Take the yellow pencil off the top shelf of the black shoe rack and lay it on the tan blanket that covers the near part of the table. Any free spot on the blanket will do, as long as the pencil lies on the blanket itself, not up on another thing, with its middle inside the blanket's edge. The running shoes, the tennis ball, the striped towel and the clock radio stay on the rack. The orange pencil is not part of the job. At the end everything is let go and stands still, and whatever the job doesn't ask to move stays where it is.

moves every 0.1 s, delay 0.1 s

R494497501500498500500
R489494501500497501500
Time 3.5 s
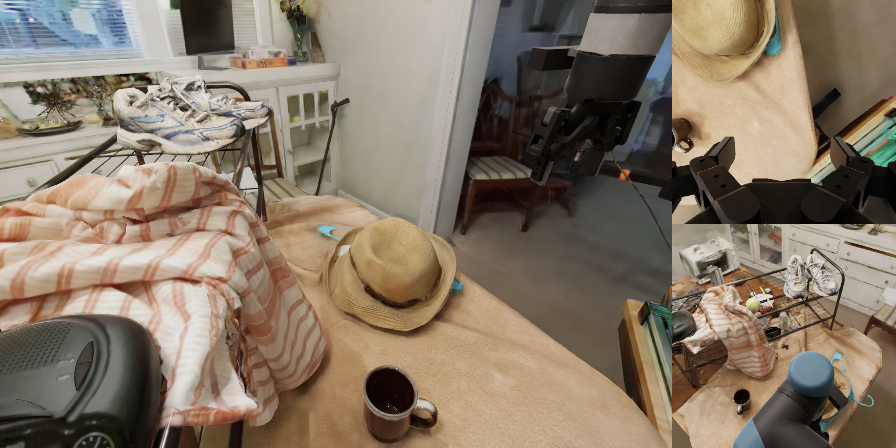C531 R581548357499600504595499530085

R472486502501492501500
R456479503502487502500
R435471505503481503494
R417464506503476504494
R404461507504472505490
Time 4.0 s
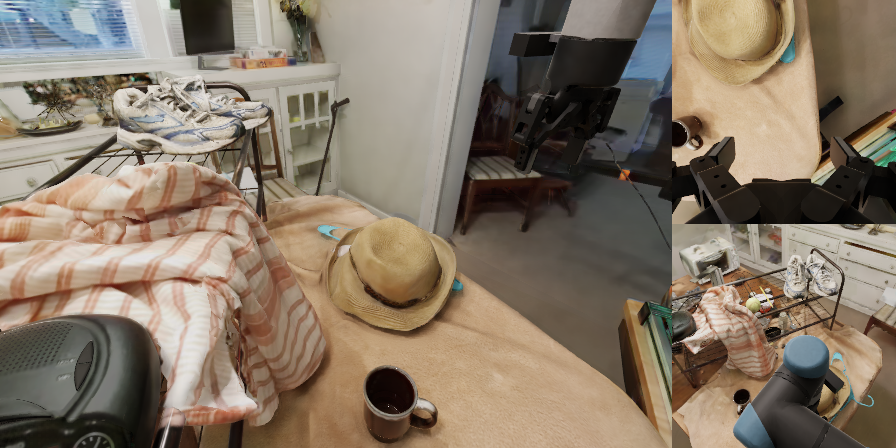C531 R572543358497600505592500539085

R395460508504469505490
R389462508504468506490
R386464508504467506493
R384468507504466506491
R383472507504466506493
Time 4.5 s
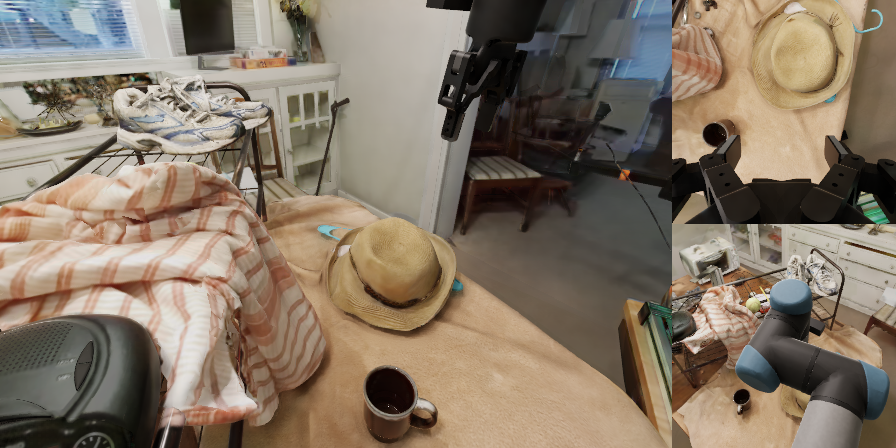C531 R541531361490599508576503565074

R382477507505465506491
R381481507505465506492
R380486507505465506491
R380491507505465505493
R380497507505465505491
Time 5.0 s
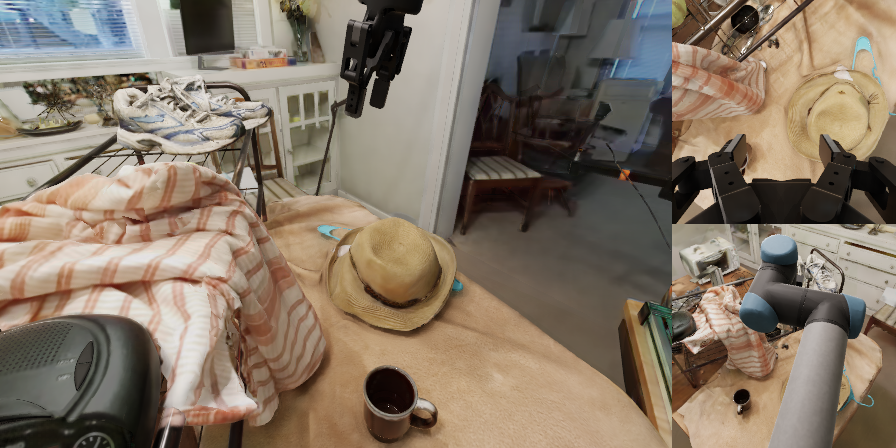C531 R506524364481598507548503588065

R380502507505465505493
R381509507504465505491
R381514507504465506493
R392518506504468505492
R402521505504471505494
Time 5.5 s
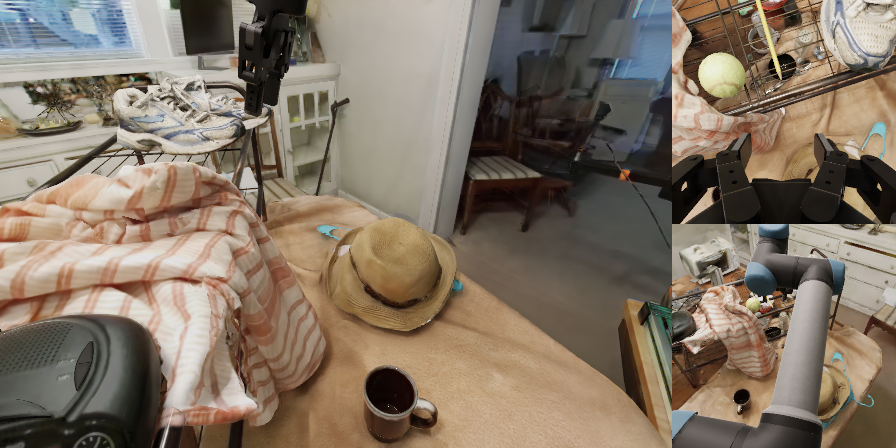C531 R470523367473596504513500599056

R424520503503477503495
R442518502502483502500
R463514500501489501500
R478511499500493500500
R488508499500496500500
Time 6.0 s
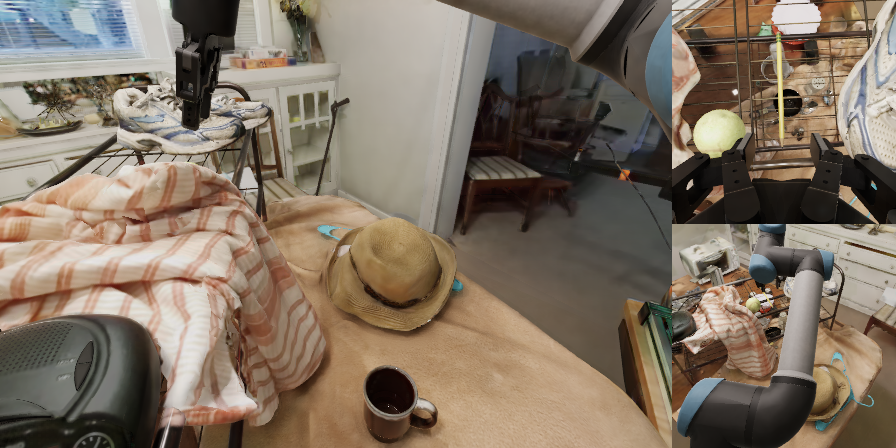C531 R448527369468595501491496600051

R494506498
R497505498
R498504498
R499503498
R499502499
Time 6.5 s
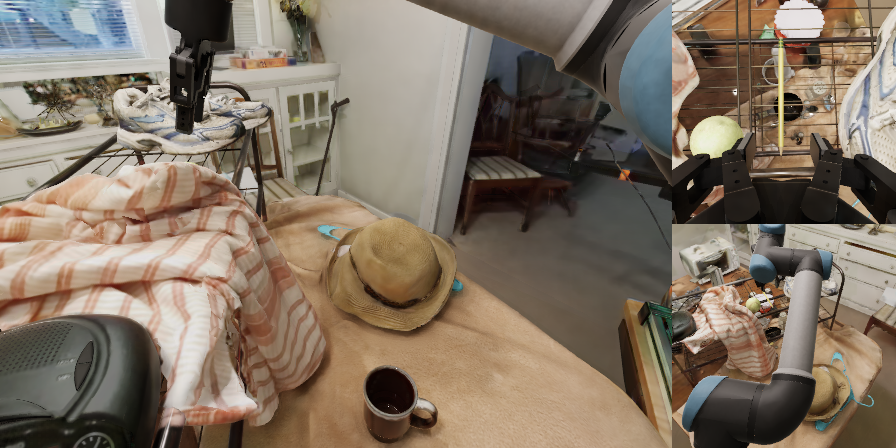C531 R446529369468595500488496599050

hold
hold
hold
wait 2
R497504500500500501470
R493508499500500501470
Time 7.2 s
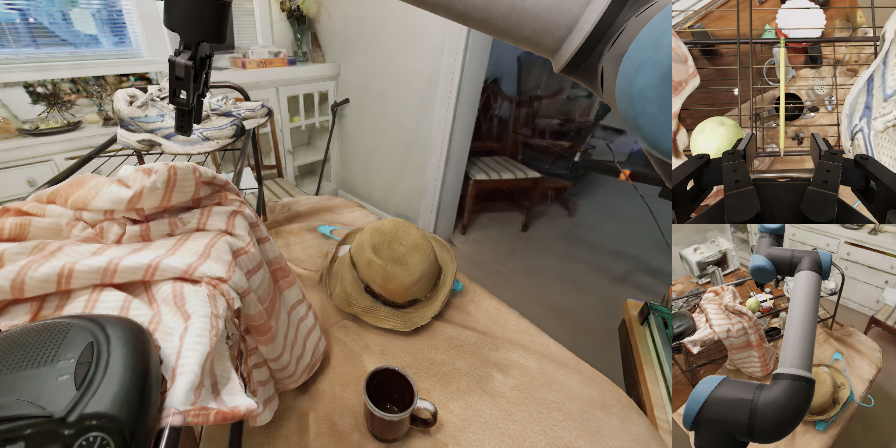C531 R446529368469595500488496599050

R483519498499500503470
R473529497499500504490
R466539496499500505479
R462546496499500505494
R467545496499500504500
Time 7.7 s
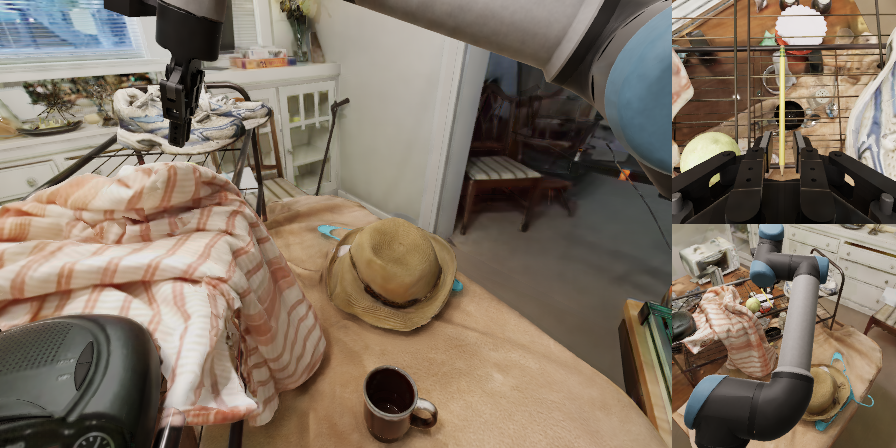C531 R440535368465594499488496599020

R473541497
R481534498
R486528499
R491521499
R494516499
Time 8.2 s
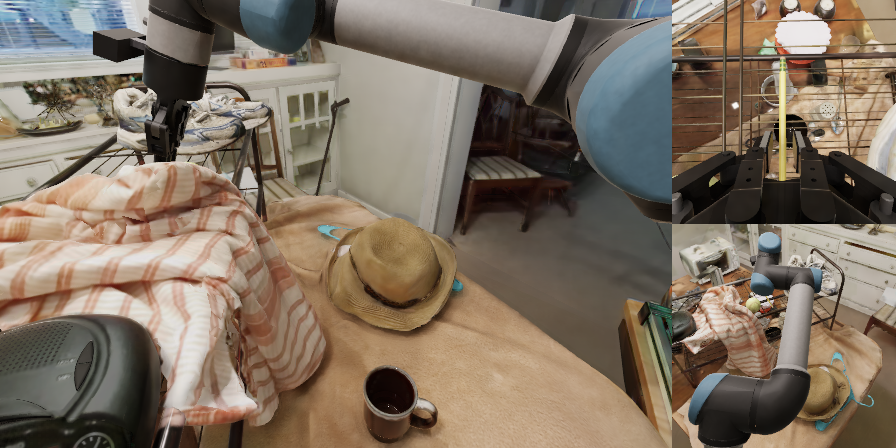C531 R432545367463593499488497599020

R497512499
R498508500
R499506500
R500505500
R500504500
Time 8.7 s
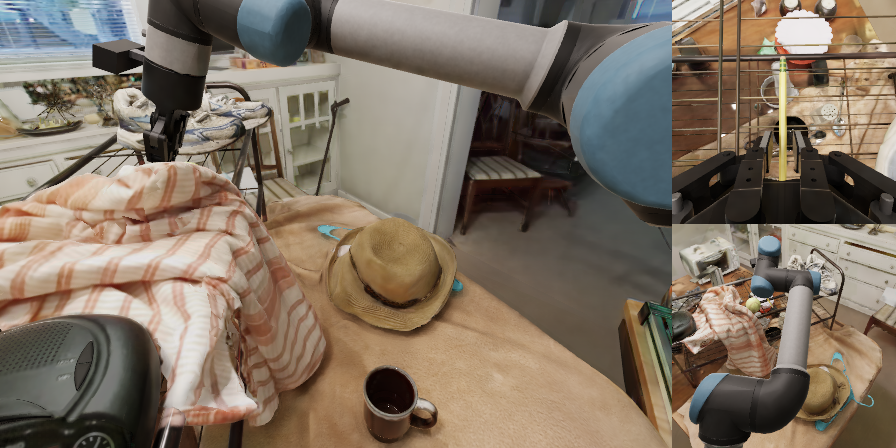C531 R431548367462593499488497599020

R500503500
R500502500
hold
hold
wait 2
R499500500500500500480
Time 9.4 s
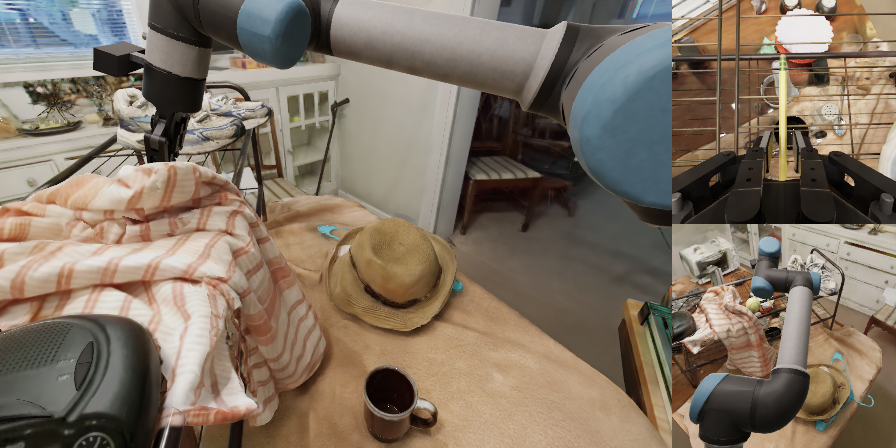C531 R431549367463593498488497599020

R499500500500500500480
R499500500500500500480
hold
R499498500501500500488
R500498500501500500493
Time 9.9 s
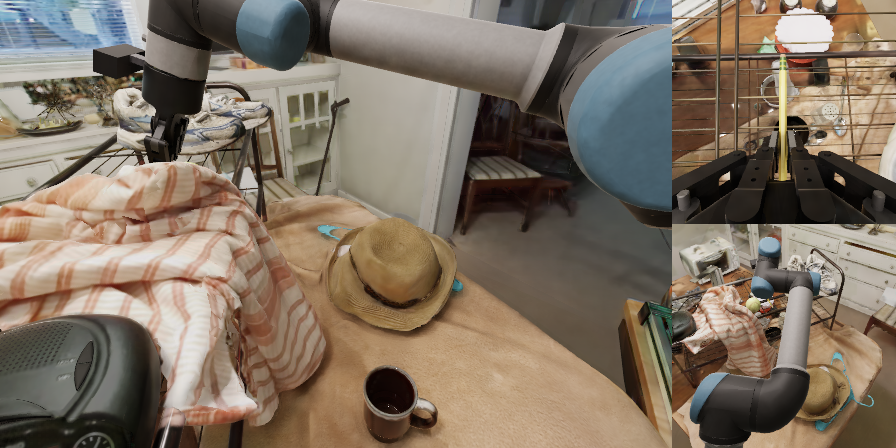C531 R431549367463593498488497599007

R502494500501500500493
R504490500500500500493
R511476499
R519462499
R532448495
